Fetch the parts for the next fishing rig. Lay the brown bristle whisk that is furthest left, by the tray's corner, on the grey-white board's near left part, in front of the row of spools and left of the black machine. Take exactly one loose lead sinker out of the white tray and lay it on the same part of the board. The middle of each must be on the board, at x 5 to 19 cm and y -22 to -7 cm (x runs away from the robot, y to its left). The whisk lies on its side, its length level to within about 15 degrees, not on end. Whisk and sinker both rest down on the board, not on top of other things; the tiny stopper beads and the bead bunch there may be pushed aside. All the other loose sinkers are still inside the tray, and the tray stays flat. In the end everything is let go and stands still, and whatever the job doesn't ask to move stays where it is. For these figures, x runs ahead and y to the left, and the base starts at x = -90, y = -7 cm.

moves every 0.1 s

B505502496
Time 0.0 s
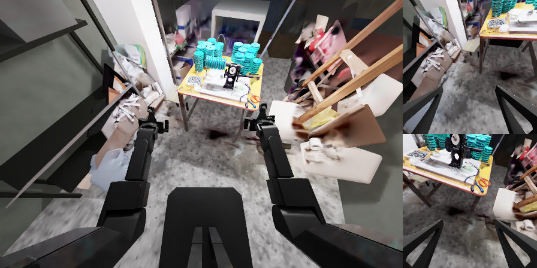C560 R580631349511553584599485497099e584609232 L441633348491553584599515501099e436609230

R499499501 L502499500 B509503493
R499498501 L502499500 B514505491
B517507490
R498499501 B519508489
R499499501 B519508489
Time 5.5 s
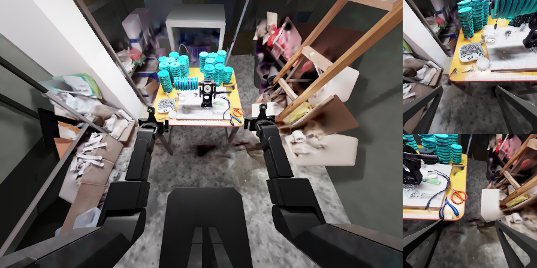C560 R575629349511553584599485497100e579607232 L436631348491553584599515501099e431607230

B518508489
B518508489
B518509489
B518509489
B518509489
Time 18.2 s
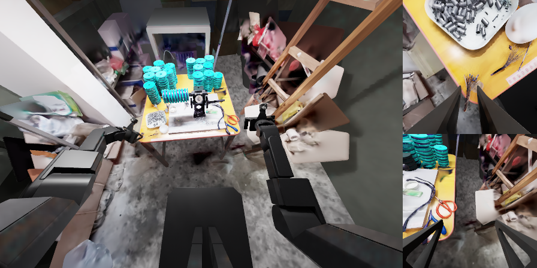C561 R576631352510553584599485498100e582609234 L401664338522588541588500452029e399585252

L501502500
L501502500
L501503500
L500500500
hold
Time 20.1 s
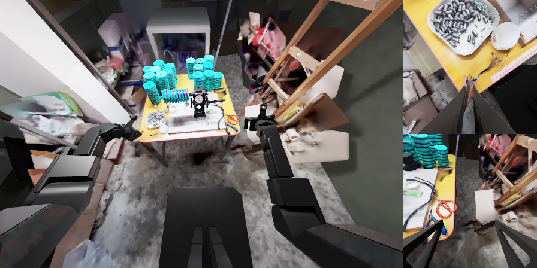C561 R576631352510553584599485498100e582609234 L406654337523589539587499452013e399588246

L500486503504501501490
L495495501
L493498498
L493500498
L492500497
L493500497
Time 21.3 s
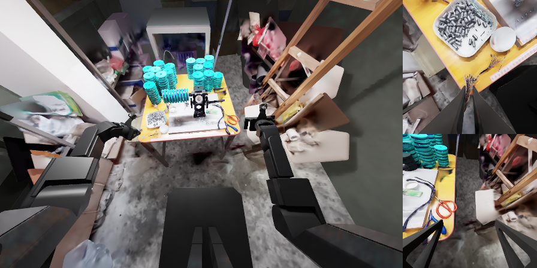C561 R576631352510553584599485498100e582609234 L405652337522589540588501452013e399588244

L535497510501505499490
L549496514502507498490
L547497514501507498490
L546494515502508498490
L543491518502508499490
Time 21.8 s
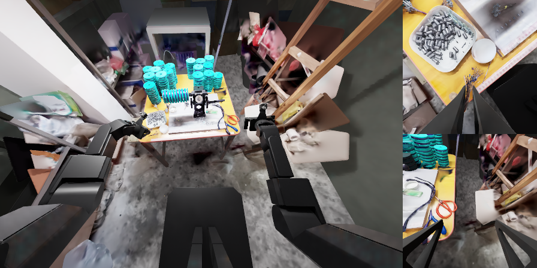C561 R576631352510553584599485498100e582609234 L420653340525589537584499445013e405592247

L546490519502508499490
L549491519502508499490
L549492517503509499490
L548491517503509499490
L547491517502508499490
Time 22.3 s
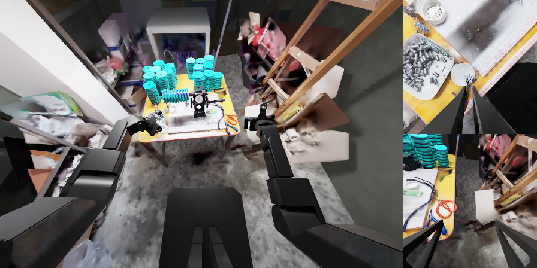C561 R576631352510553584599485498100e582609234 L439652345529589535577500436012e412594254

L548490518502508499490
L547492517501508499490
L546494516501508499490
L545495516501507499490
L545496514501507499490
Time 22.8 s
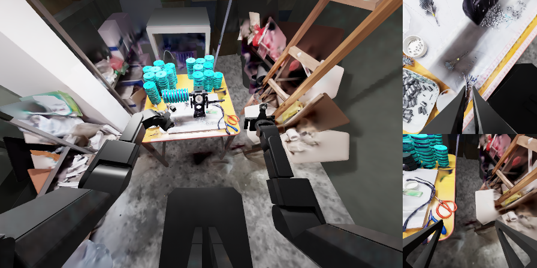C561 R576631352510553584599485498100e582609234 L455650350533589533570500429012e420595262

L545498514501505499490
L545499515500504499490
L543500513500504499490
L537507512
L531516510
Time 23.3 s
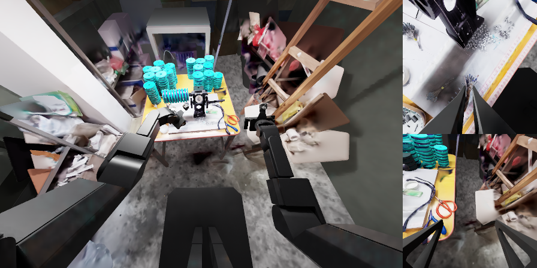C561 R576631352510553584599485498100e582609234 L473654356535588532567501426012e430595270

L520512505
L512508502
L506507505
L506505504
L506502501
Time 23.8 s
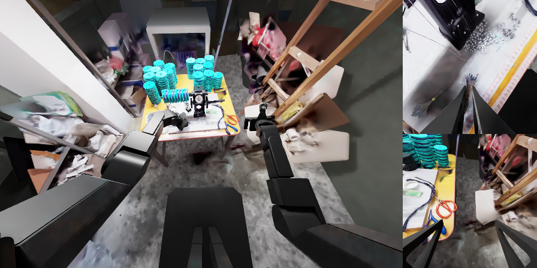C561 R576631352510553584599485498100e582609234 L476659357536587532567500426011e432594273

L508500501499501501515
L508500501499501501515
L509499501500502500512
L509498501
L508499501
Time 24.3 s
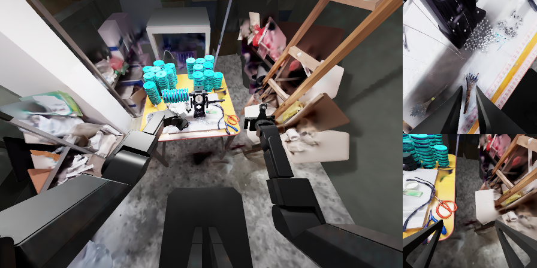C561 R576631352510553584599485498100e582609234 L475659357535588532567500426024e433593273

L508498501
L507499501
L505491501
L500483501
L496473500
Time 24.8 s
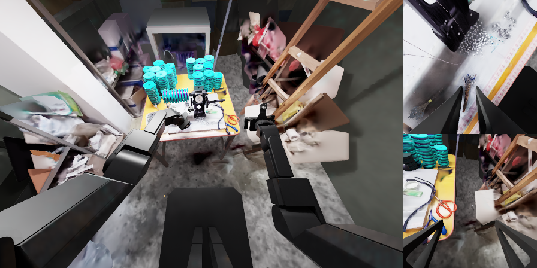C561 R576631352510553584599485498100e582609234 L478656356535589529565499424024e433593274

L491467499503499498500
L490481498502498498500
L487494499
L488499500
L489501499
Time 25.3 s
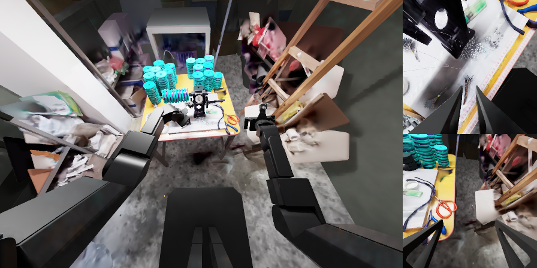C561 R576631352510553584599485498100e582609234 L479649356536588530564500424024e433595271

L489501499
L489501499
L490502499
L495501499
hold
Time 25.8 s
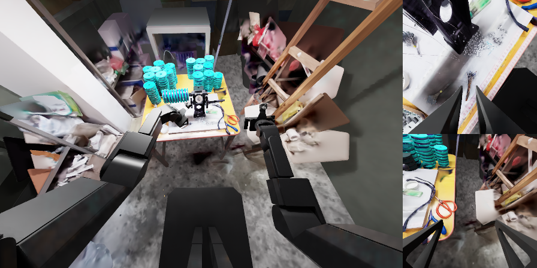C561 R576631352510553584599485498100e582609234 L476650356536588531566499425024e431595270

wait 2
L488500498500495500500
L477500497500490500500
L467501496501485500494
L466499498501482500494
L470497498501482500500
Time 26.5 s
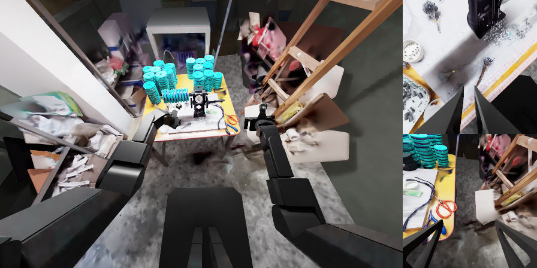C561 R576631352510553584599485498100e582609234 L463651354527589538582499443019e429599262

L473495499502483500500
L474495499501483500500
L474497498501482500500
L476497499501482500500
L477499498501483500500
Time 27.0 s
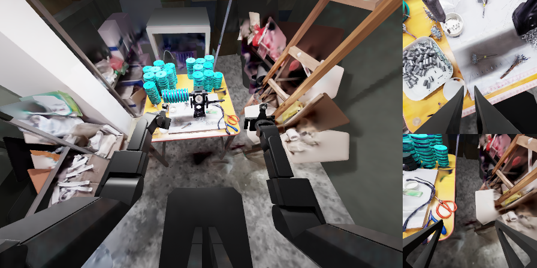C561 R576631352510553584599485498100e582609234 L446651353511589545597500475019e429602254

L480499501501483499500
L482501502501483499500
L480503505501483500500
L481506506500484499500
L491504506500491499500
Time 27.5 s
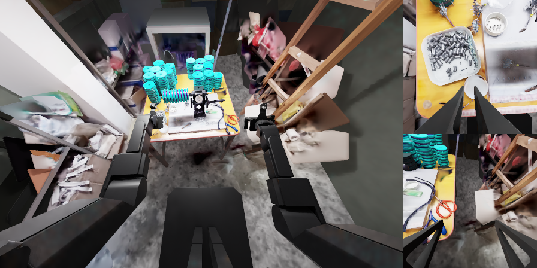C561 R576631352510553584599485498100e582609234 L432652353497588547600500505019e432604252

L495505510499493499500
L495502517501492500500
L496501520501492499500
L498502516500494499500
L501501512500496499500
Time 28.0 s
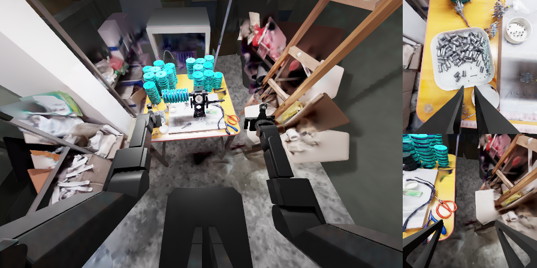C561 R576631352510553584599485498100e582609234 L427655357491588546598500518019e433603256

L503501511
L504500512
L504499513500499500500
L503498514
L504498514
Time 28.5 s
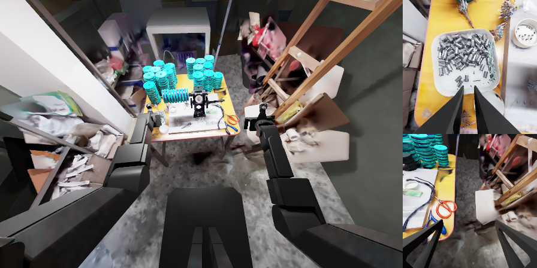C561 R576631352510553584599485498100e582609234 L425658359490588545598501521019e433601260

L505498512501500499500
L505497509
L505495508
L506494508
L506494508
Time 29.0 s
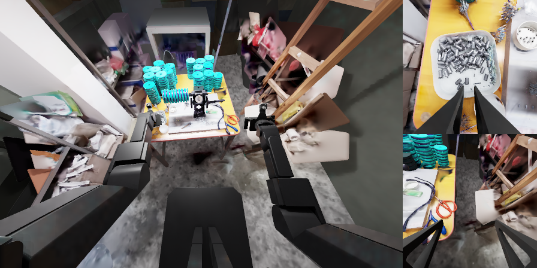C561 R576631352510553584599485498100e582609234 L425658361490588546598500522019e433600262

L506495507
L504498503
hold
hold
hold
L497507502
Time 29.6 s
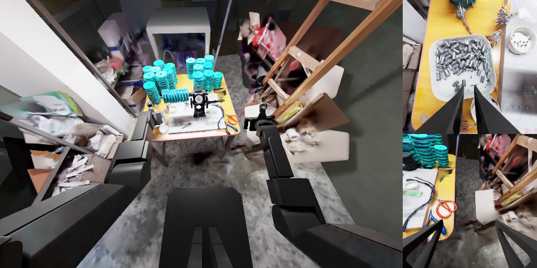C561 R576631352510553584599485498100e582609234 L426657362490588547598500521019e434600263

L494514505
L493515503
L492512501
L493509500
L493508499
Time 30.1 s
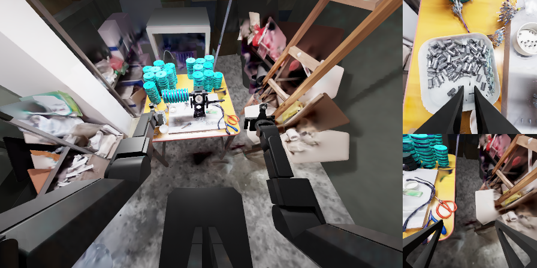C561 R576631352510553584599485498100e582609234 L426663364491588547598499520019e434598267

L492506498
L492502500
L492502498499499501481
L492502497499499501481
L493502497500500501495
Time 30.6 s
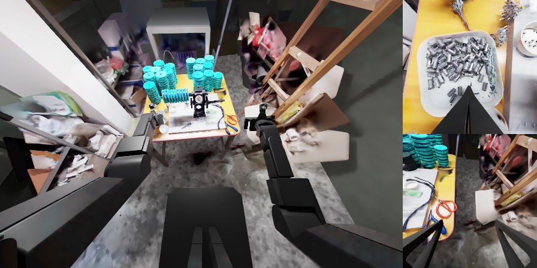C561 R576631352510553584599485498100e582609234 L426663365491588547598499521000e434597268

L494501497
L494502497
L496501498
L498490498
L499479498
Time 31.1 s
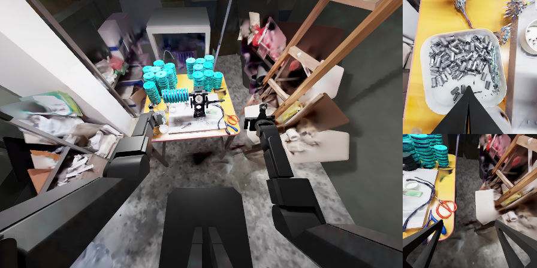C561 R576631352510553584599485498100e582609234 L425662364491589545598500521000e433598267

L500470492
L500467486
L500479490503500500500
L498489498503499500500
L498494501
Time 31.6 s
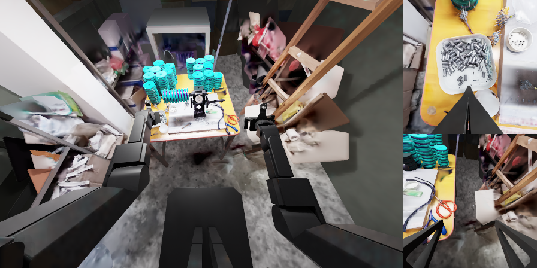C561 R576631352510553584599485498100e582609234 L425653360490589545598500521000e433601260

L499498500
L499498500
L499498500
hold
hold
hold
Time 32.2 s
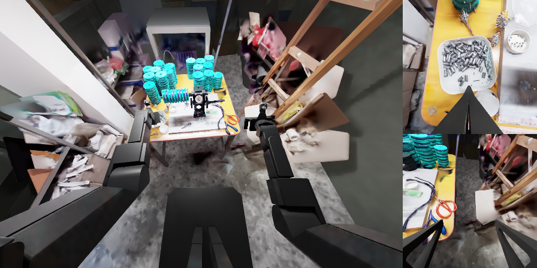C561 R576631352510553584599485498100e582609234 L425652360490588546598500521000e433601260

hold
hold
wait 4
L508501503500502500514
L516502506500504500510
L524506509500507500518
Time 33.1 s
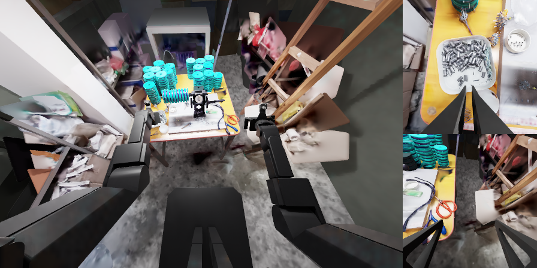C561 R576631352510553584599485498100e582609234 L425653360490588546598500521010e433601260

L527505512500509500510
L525505511499507500506
L519503514500506500500
L516505513500506500500
L513506511499505500500
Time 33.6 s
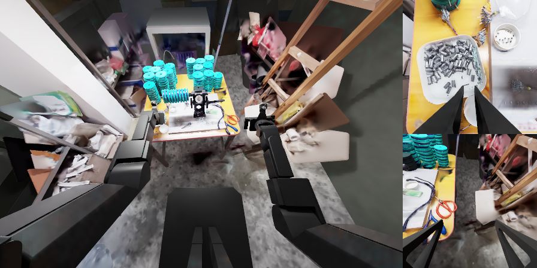C561 R576631352510553584599485498100e582609234 L432657363496588547599499511019e434600263

L512506509499505500500
L510502508500504501500
L506501508500503501500
L504502508500503501500
L503503508500503501500
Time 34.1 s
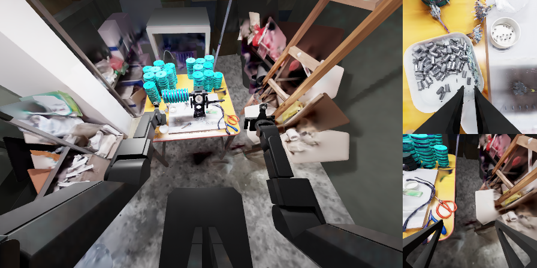C561 R576631352510553584599485498100e582609234 L433660365498588547600499507019e434598266

L504502508500503501500
L503500506
L502497506
L502497505
L502497505
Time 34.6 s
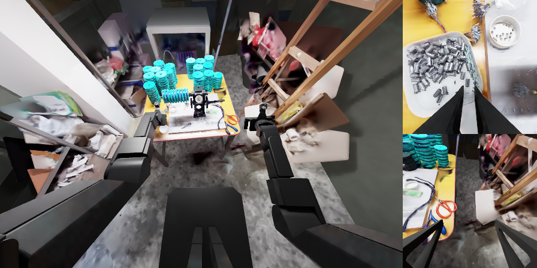C561 R576631352510553584599485498100e582609234 L434661365499588547600499506019e434598267

L502497505
L501497505
L501497504
L500498502
hold
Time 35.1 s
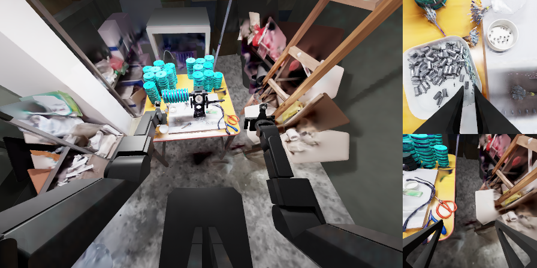C561 R576631352510553584599485498100e582609234 L434661366498588547600500504019e433597268

hold
L497501501
L493502503
L492504503
L494505502
L499507500
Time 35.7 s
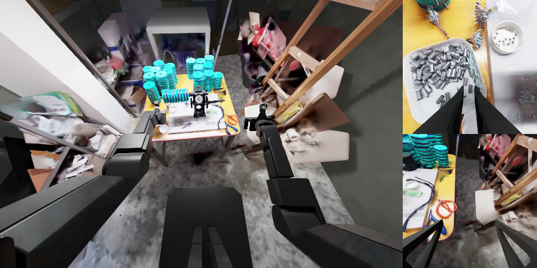C561 R576631352510553584599485498100e582609234 L432662368498588548600500504019e433595270

L500507499
L501504499
L501504498
L501504498499500500480
L501504498499500500480
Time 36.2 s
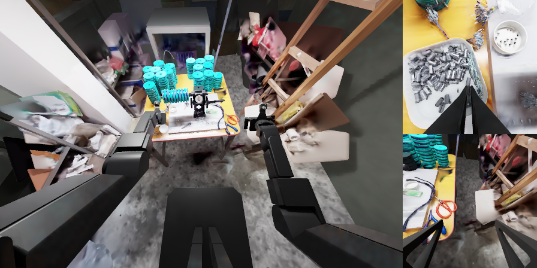C561 R576631352510553584599485498100e582609234 L432662368498588548600500504007e433595271

L501504497499500499493
L501504496499500499494
L501504497499500500494
L501492497
L501481497
L501472492
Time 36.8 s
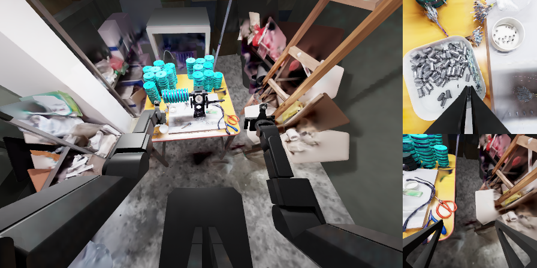C561 R576631352510553584599485498100e582609234 L432661367498590544600500504007e432595270

L501467487504500499494
L499477492504499499494
L496487499504499500494
L495492503
L495494501
L495495501
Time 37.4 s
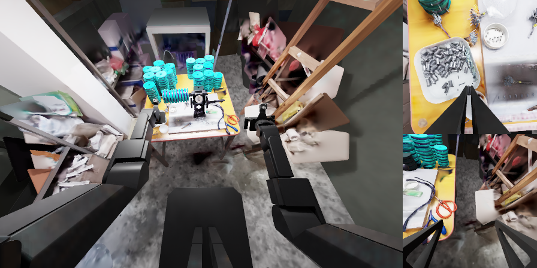C561 R576631352510553584599485498100e582609234 L434654363498589546600500503006e433599264

L495495502
L496497500
L498498500
hold
hold
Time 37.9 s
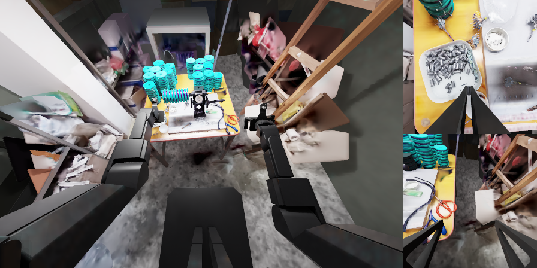C561 R576631352510553584599485498100e582609234 L433652364498588547600500504006e432600262

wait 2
L506501488
L511500478
L521501472
L527499473
L533496477
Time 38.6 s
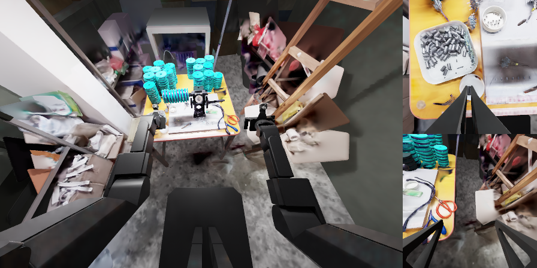C561 R576631352510553584599485498100e582609234 L437654352497589546600501505006e435605252

L539496488
L542498498
L548498503
L546505507
L540512512
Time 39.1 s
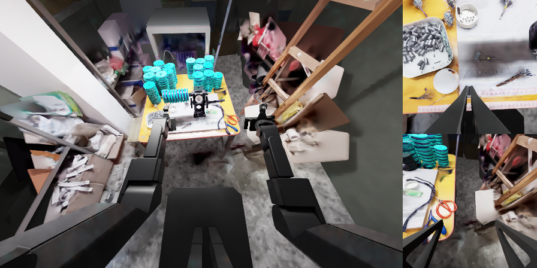C561 R576631352510553584599485498100e582609234 L452654350497588548600500506006e444608249

L528517509
L518516507
L509507505
L507503503
L507503501499501500514
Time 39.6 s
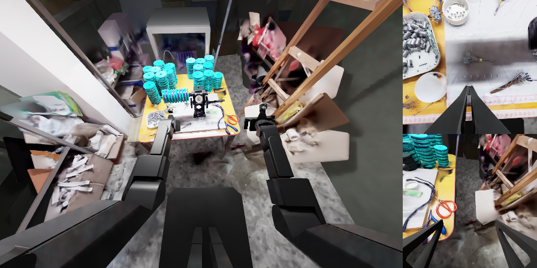C561 R576631352510553584599485498100e582609234 L456658352498587549600500505006e447607252

L507503501499501500514
L507502501499501500511
L506500502
L506500502
L505500502
L505500502
L506492501
L506483500
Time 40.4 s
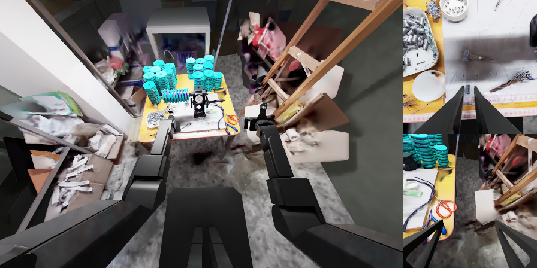C561 R576631352510553584599485498100e582609234 L457659351498588547600500505019e447607252

L506470496504501500500e495503489
L506459492509501500500e494505480
L506461483513502501500
L498464479515500501500
L499470480513500501500
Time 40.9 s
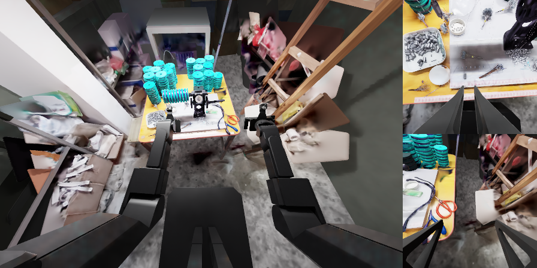C561 R576631352510553584599485498100e582609234 L460645346498582557600499505019e447610242

L500472483511501501500
L500482491506501501500
L499490496503500501500
L499495500
L500496500e494499500
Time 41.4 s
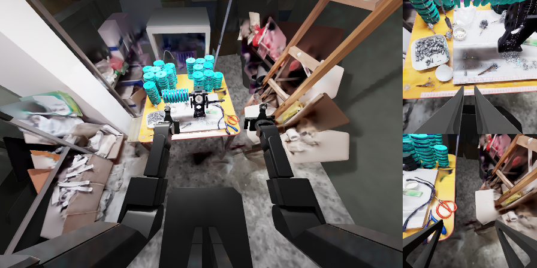C561 R576631352510553584599485498100e582609234 L460639342498577563600499505019e447611235

L500497500e494499500
L500496500
L500497500
hold
hold
